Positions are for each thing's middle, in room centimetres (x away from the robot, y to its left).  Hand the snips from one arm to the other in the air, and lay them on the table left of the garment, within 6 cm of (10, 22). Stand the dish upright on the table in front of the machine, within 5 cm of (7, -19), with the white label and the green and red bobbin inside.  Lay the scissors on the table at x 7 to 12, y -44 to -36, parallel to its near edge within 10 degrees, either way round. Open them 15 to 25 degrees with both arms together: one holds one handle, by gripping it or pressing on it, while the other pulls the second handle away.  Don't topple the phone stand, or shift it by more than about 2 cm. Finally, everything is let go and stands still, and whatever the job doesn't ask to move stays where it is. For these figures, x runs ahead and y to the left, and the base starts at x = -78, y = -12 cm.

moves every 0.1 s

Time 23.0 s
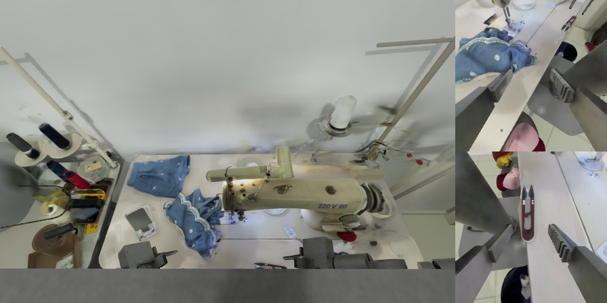C553 R539696281434575510514499599045e645615259 L457679283562571534549500413051e351621233 E500552

hold
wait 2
R494507499
R488514498
R488512498
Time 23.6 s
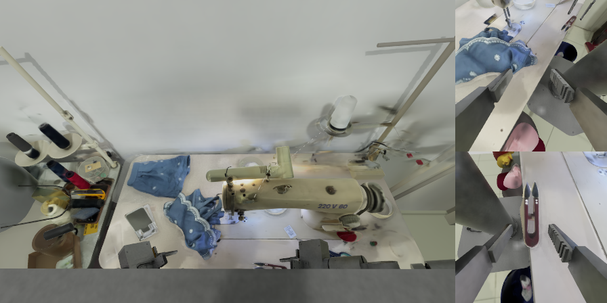C553 R536700280434575510513499599045e642617259 L457679283562571534549500413051e351621233 E500552

R491509498
R496504499e496500508
Re499498508
hold
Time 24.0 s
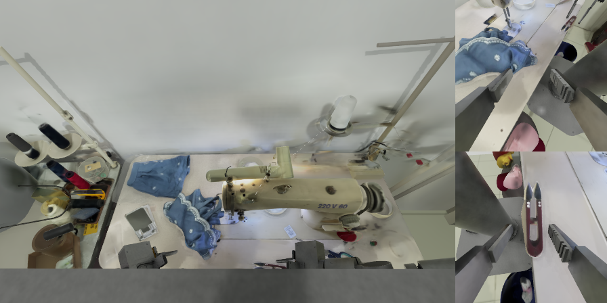C553 R534701279434575510513499599045e640617260 L457679283562571534549500413051e351621233 E500552

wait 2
R500501501
R501502501
R501503500
R500503499
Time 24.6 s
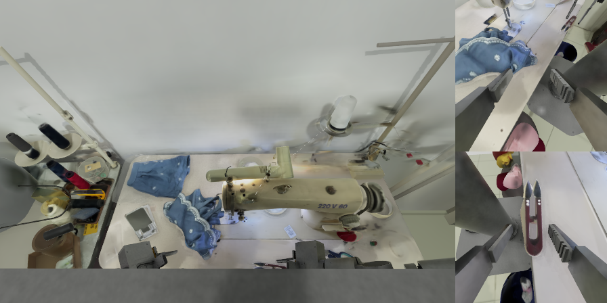C553 R534702280434575510513499599045e640617260 L457679283562571534549500413051e351621233 E500552

R500502500e500497509
R501502500e500496511
hold
hold
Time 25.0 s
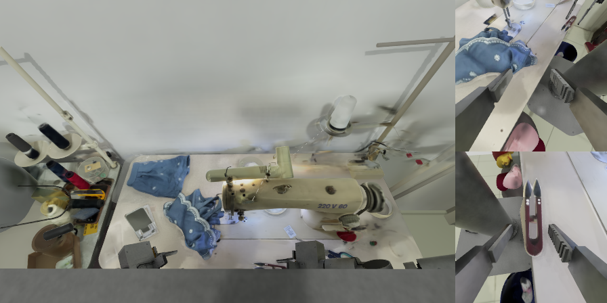C553 R534702280434574510514499599045e640616262 L457679283562571534549500413051e351621233 E500552

hold
hold
R500500500500500500460
R500500500500500500460
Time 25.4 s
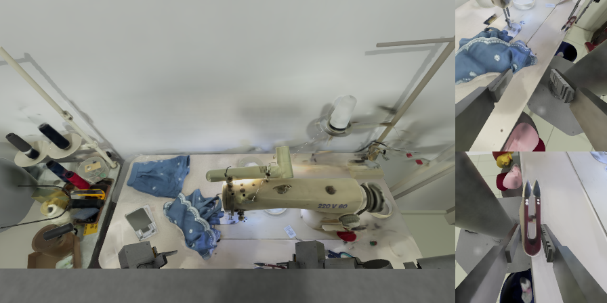C553 R534702280434574510513499599024e640616263 L457679283562571534549500413051e352621233 E500552

R500501500500500500476
R500501500500500500478
R500500500500500500478
R500500500500500500478
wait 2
R498491501 L508499503500506501500
R495482502 L517497506500511501500
R482474507 L527490511500516501500e522514525
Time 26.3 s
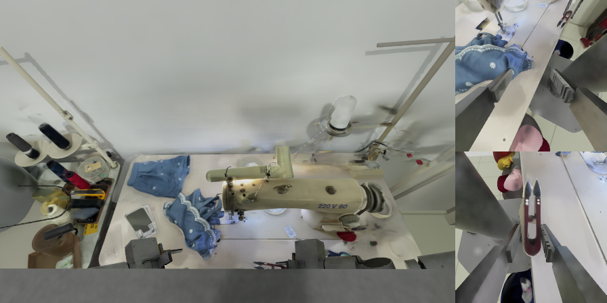C553 R533698280434574510513499599023e640615264 L460679284564571529541501409051e353622237 E500552

R469469511 L532486513500520502500e529515536
R455471516 L535485514499521501500
R444474519 L536486515499522501500
R455479515 L536493513500521501500e537502550
